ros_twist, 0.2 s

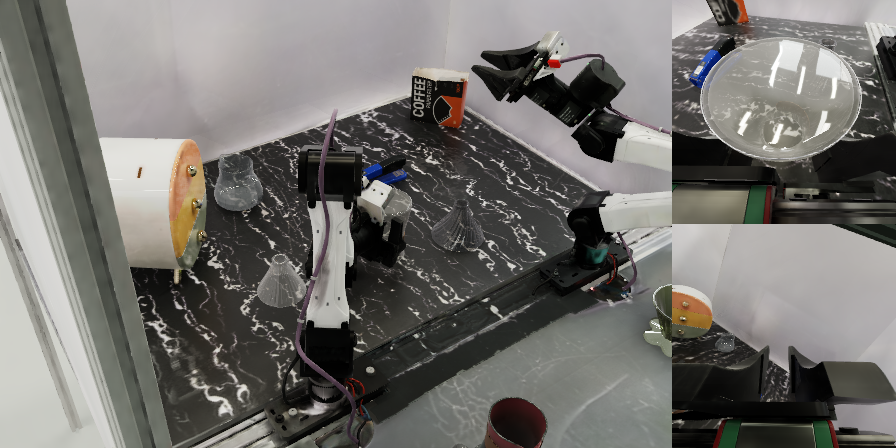R 242 -192 379, 75 49 45, 27 -85 46, 30. L 252 1 46, 28 -95 -17, -96 -28 -1, 69. Camera -616 690 938, 66 -43 -62, -54 -84 0

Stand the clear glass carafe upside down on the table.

right_twist: {linear: {x: 0.001, y: 0.002, z: -0.008}, angular: {x: -0.01, y: 0.02, z: -0.01}}
right_gripper: {position: 0.030}
left_twist: {linear: {x: 0.000, y: 0.002, z: 0.004}, angular: {x: 0.00, y: 0.00, z: 0.00}}
left_gripper: {position: 0.027}
